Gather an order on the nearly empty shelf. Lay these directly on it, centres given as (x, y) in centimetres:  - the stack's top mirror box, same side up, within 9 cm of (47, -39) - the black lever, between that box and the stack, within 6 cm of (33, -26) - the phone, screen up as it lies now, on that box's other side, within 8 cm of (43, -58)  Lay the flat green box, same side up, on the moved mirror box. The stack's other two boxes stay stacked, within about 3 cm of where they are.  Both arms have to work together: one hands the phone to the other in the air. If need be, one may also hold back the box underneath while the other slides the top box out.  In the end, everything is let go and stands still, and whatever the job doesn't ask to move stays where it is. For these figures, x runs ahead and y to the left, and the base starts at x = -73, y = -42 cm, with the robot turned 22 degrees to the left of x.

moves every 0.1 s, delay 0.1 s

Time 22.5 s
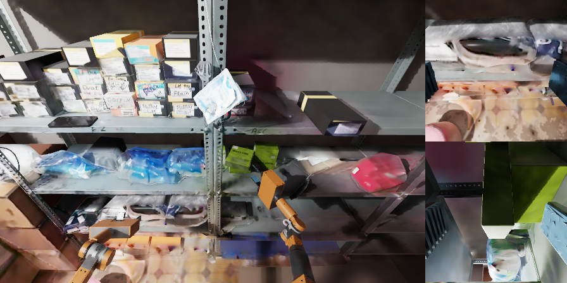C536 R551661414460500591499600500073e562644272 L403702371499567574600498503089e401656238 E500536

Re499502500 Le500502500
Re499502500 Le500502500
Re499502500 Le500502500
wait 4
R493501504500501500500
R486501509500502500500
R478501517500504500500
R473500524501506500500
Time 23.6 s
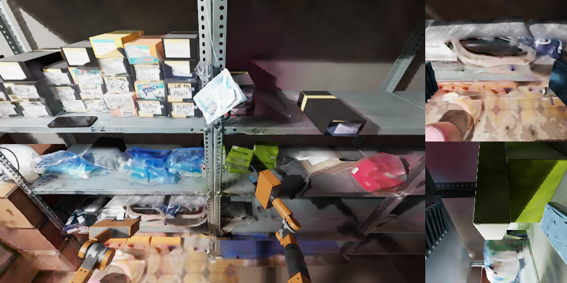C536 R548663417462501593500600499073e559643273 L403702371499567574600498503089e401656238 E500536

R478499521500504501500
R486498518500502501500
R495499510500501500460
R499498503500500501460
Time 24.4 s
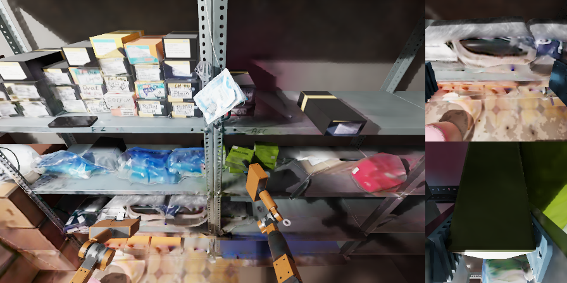C536 R540662425468500595500600500036e554636281 L403702371499567574600498503089e401656238 E500536

R500500500500500500465
R500500499500500500465
R500500500
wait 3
R498493496
R496486491
R498489471
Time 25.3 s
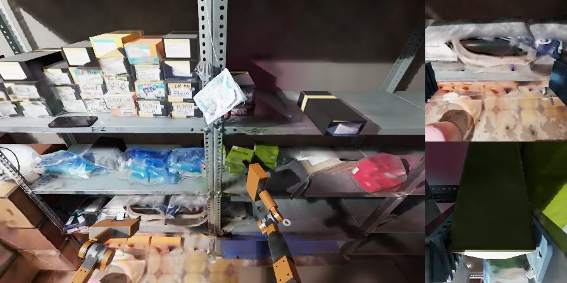C536 R539661424468501595500600499036e553637278 L403702371499567574600498503089e401656238 E500536

R502494453
R508496444500498500490
R514497440500497500490
R525491444500495499490
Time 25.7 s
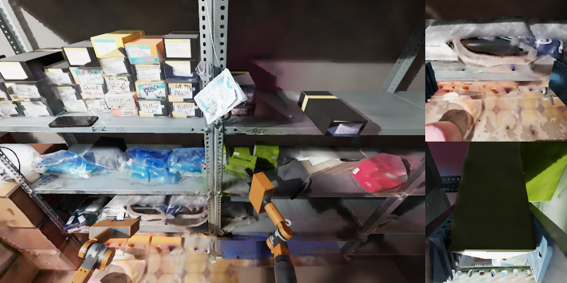C536 R541657404465500594499600499036e550643259 L403702371499567574600498503089e401656238 E500536

R532488446499492499490e532522456
R536486448500492499490e539520460
R536487448500492499490
R533482454500492499490
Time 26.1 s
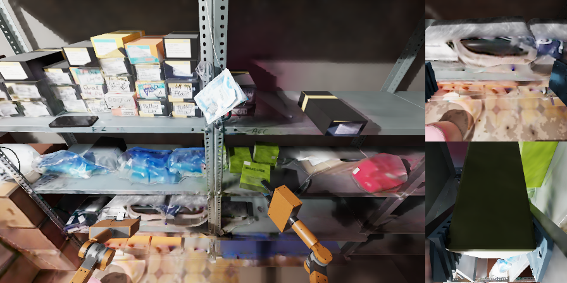C536 R555650380454500589499600499036e562650241 L403702371499567574600498503089e401656238 E500536

R530476459500493498490
R523463471500496499490
R515453483500498499490
R509443492
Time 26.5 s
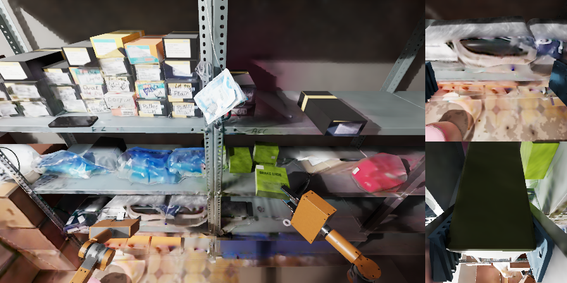C536 R566636365447501585499600498036e575654234 L403702371500567574600498503089e401656238 E500536

R505438498
R503434501
R503433501
R504433501
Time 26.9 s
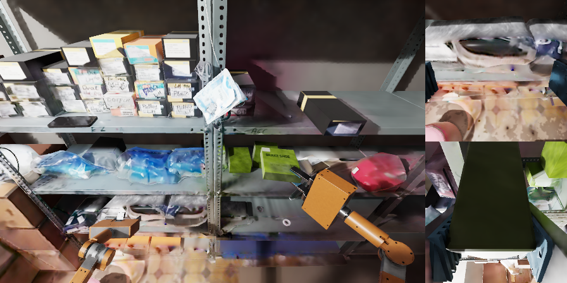C536 R567610364446502584500600498036e583654245 L403702371499567574600498503089e401656238 E500536

R504433501
R504432501
R504432501
R508434502
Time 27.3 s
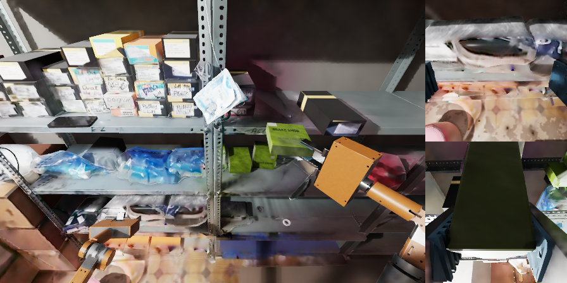C536 R568582365446502584500600497036e592649271 L403702371499567574600498503089e401656238 E500536

R511438503502500500490
R526456510502498500490
R542473516502497500490
R554489521501497500490
